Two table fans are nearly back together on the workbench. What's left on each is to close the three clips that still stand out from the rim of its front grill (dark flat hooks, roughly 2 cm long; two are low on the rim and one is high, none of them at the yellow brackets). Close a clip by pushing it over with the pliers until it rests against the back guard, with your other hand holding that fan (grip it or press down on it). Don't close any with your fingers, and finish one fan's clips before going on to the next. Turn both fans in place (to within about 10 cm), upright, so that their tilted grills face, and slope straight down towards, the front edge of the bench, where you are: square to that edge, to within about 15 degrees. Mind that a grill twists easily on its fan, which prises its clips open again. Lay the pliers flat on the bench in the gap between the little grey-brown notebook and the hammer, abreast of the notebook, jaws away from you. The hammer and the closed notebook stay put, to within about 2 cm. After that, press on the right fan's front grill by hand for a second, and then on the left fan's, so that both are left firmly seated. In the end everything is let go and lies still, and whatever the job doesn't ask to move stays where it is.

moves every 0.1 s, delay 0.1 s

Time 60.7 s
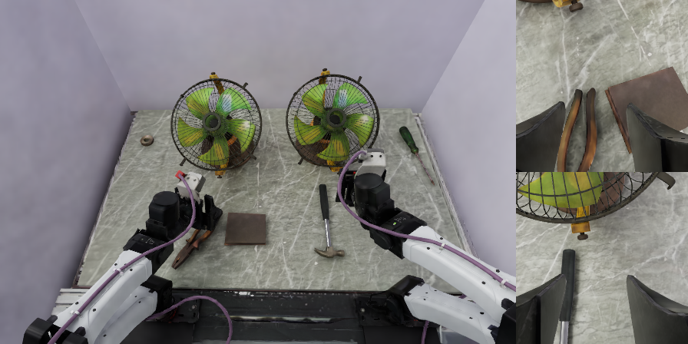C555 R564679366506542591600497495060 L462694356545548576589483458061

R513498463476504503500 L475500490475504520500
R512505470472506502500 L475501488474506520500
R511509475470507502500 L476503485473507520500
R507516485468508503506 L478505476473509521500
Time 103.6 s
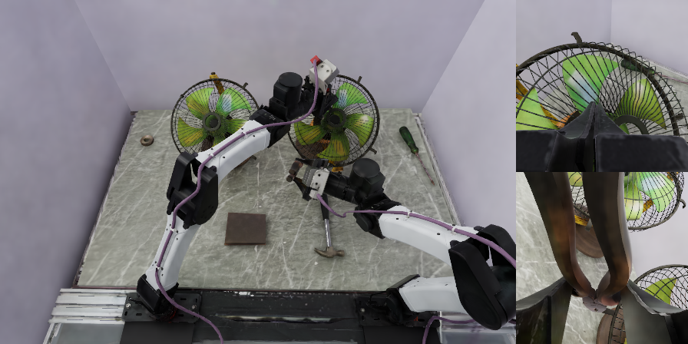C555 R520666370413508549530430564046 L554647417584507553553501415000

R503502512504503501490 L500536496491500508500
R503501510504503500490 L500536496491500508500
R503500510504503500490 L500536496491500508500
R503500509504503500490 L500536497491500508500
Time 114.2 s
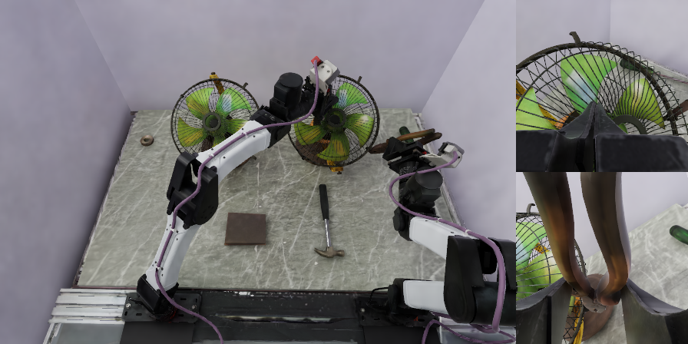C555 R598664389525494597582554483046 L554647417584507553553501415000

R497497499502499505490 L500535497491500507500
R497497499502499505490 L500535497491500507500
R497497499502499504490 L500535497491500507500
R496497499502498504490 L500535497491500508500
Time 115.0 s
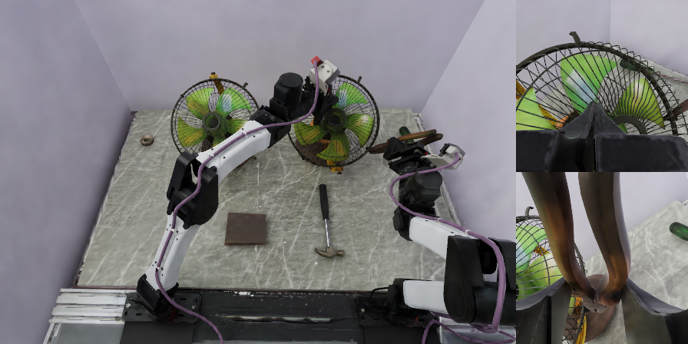C555 R598664389526495596579558482046 L554647417584507553553501415000

R504498496 L500535497491500507500
R512499492 L500535497491500508500
R525490486502497498490 L500536497491500508500
R534481480502496496490 L500535497491500508500
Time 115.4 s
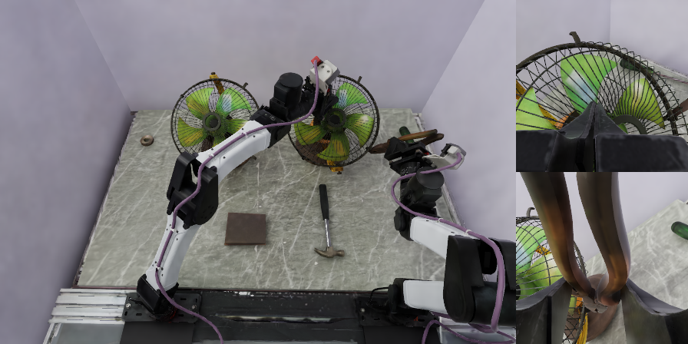C555 R599664389524494597579559484046 L554647417584507553553501415000

R535467494502495489490 L500535497491500507500
R530465514500493483490 L500535497491500507500
R518465535496489479490 L500535497491500507500
R512469544494488477490 L500535497491500508500
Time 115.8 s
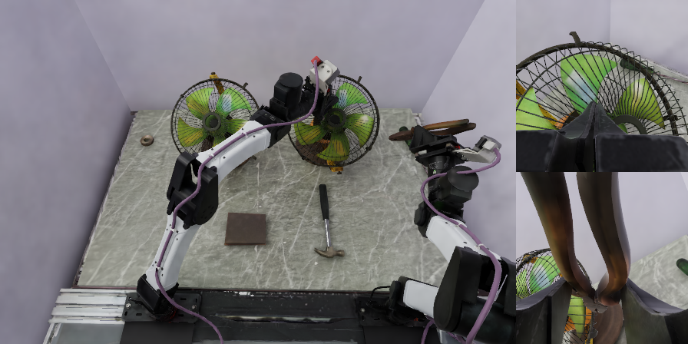C555 R608646388517479596583556497046 L554647417584507553553501415000

R504475543492488476490 L500535497491500508500
R502477542492489475490 L500535497491500508500
R493479541492489476490 L500535497491500507500
R487481541493489476490 L500535497491500507500
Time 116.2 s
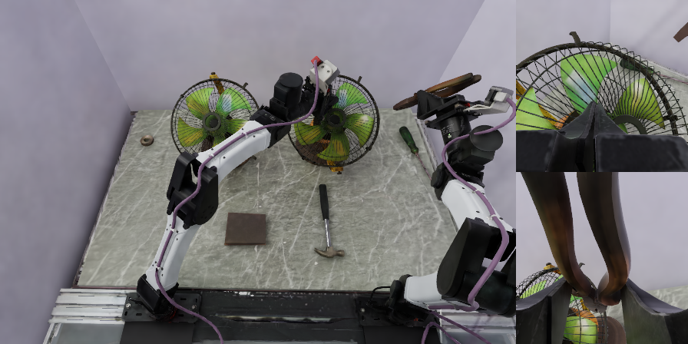C555 R606627401493473596591538517046 L554647417584507553553501415000

R478487541493488478490 L500535497491500507500
R471492542493487478490 L500535497491500508500
R471502541492489480490 L500536497491500508500
R476509539492491482490 L500535497491500508500
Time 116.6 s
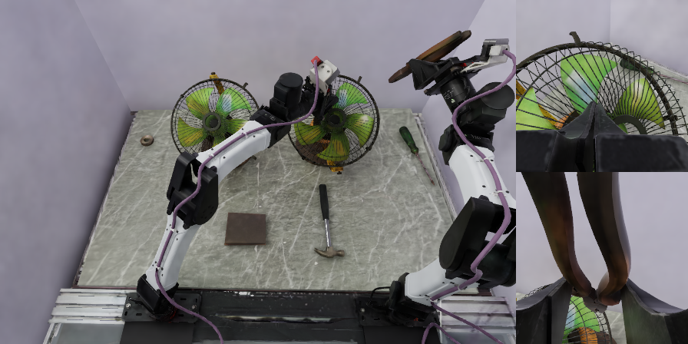C555 R595611412469472591591518537046 L554647417584507553553501415000

R483515535492495484490 L500535497491500507500
R486516537493496484490 L500535497491500507500
R487516538494496484490 L500535497491500507500
R490516537495497485490 L500535497491500508500
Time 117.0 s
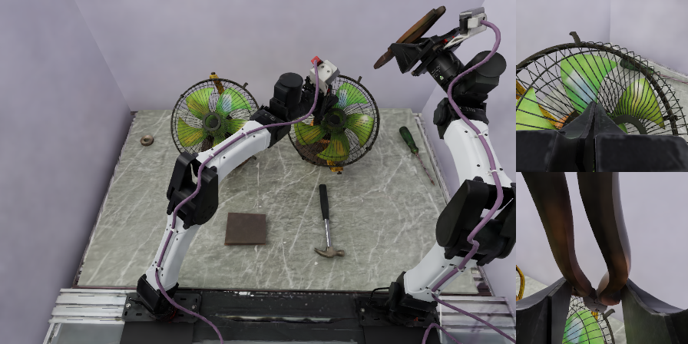C555 R584605421452475584586505551046 L554647417584507553553501415000

R493522535494499486490 L500535497491500508500
R497527532494500487490 L500535497491500508500
R500529530493502489490 L500535497491500507500
R503529527494503490490 L500535497491500507500
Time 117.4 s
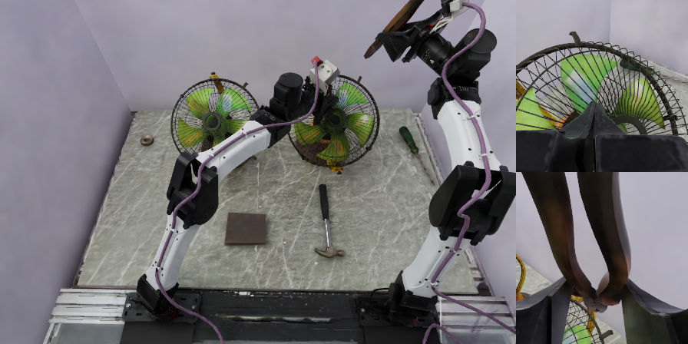C555 R577603428441478577580494560046 L554647417584507553553501415000

R507528522493505492490 L500535497491500507500
R511530518493506494490 L500535497491500508500
R513531515493508495490 L500536497491500508500
R514531514494508496490 L500535497491500508500
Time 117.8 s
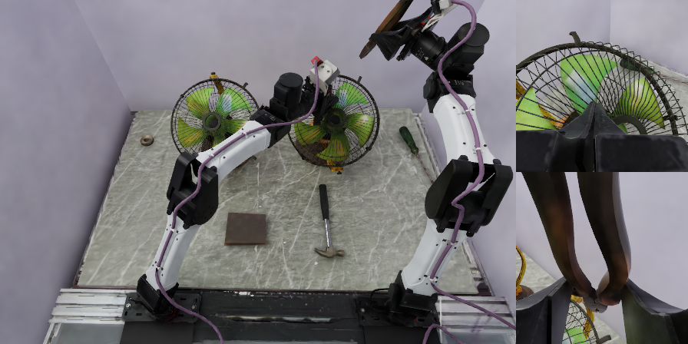C555 R575605431437481575577491563046 L554647417584507553553501415000

R514534515494509496490 L500535497491500507500
R514537515493509496490 L500535497491500507500
R513538515493509496490 L500535497491500507500
R514534514494509496490 L500535497491500508500
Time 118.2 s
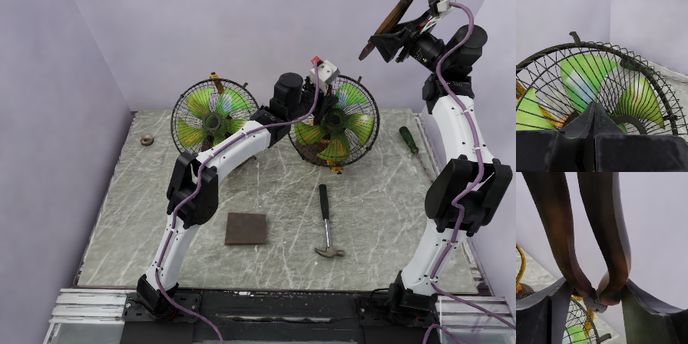C555 R575607432436482575577491563046 L554647417584507553553501415000

R514529513495509496490 L500536497491500508500
R515526513495509497490 L500535497491500508500
R515524513495509497490 L500535497491500507500
R515525513495509497490 L500535497491500507500
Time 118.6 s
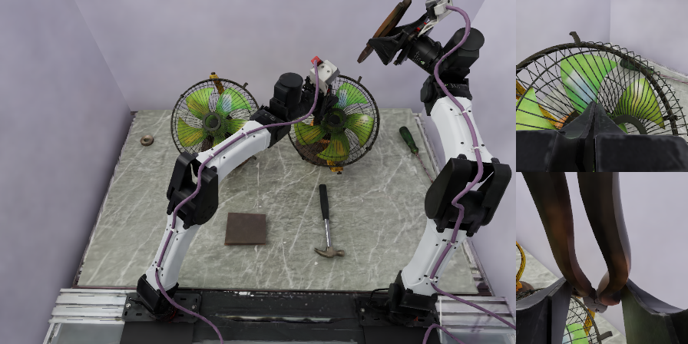C555 R574608432436482575577491563046 L554647417584507553553501415000

R515526513494509497490 L500535497491500507500
R514525512494509497490 L500535497491500508500
R514519511495508498490 L500536497491500508500
R511513508496507498490 L500535497491500508500
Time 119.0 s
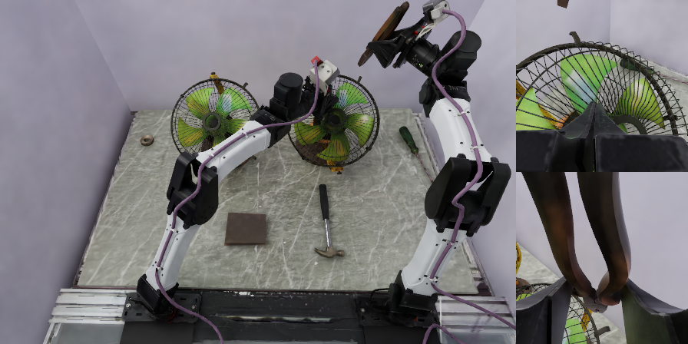C555 R575612433438485577578491562046 L554647417584507553553501415000

R507507505497504499490 L500535497491500507500
R503504502 L500535497491500507500
L500535497491500507500
L500535497491500508500
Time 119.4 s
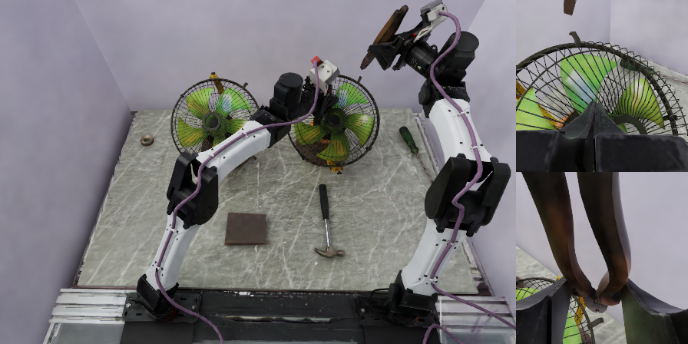C555 R577615435442488580581492558046 L554647417584507553553501415000

R499497499 L500536497491500508500
R499497498 L500535497491500508500
R499497499 L500535497491500507500
R499497498 L500535497491500507500
R499497499 L500535497491500507500
R499497499 L500535497491500508500
R499497498 L500535497491500508500
R499497499 L500535497491500508500
R499497499 L500535497491500507500
R499497499 L500535497491500507500
R500497499 L500535497491500507500
